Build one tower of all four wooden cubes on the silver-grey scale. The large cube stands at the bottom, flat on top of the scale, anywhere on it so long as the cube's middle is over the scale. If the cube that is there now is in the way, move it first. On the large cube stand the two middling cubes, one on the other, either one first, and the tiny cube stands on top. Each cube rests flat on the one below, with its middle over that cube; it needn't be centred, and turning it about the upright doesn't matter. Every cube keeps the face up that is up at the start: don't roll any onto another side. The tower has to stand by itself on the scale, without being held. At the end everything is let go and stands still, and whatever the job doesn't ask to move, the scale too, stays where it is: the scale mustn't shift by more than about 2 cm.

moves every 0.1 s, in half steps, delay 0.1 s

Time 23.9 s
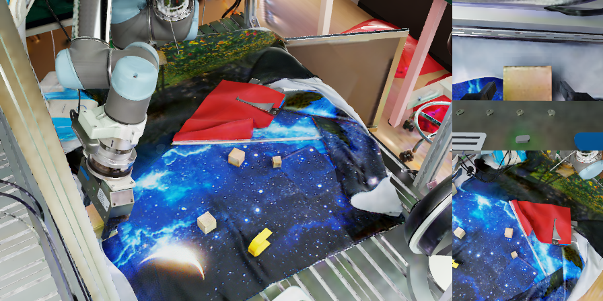C548 R427722397466591477555500417088

hold
hold
hold
hold
R500500500500500500460
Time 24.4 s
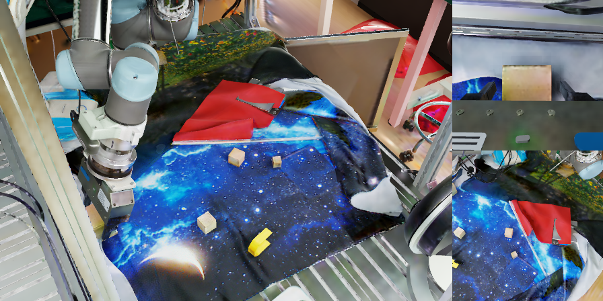C548 R427723397466591477555500417088

R500500500500500500460
R500500500500500500460
R500500500500500500460
R500500500500500500460
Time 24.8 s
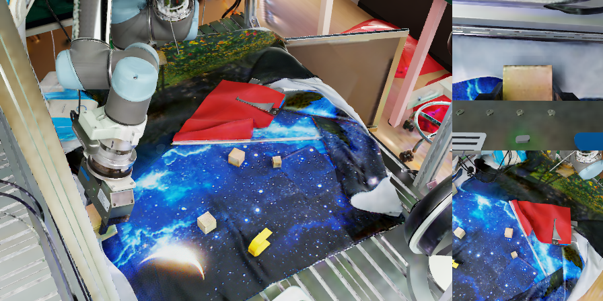C548 R427723397466591477555500417060

R500500500500500500460
R506490505
R514482509
R536456526
R556432539
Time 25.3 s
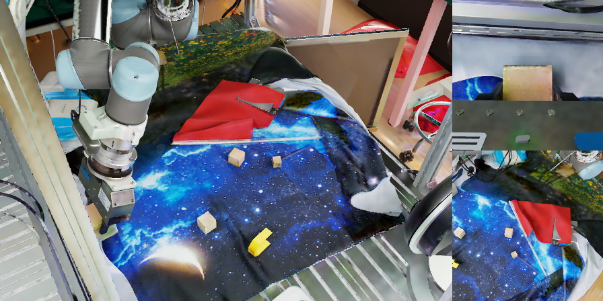C548 R427722398466591478555500417060

R583412566
R607402588
R624416615
R632436636
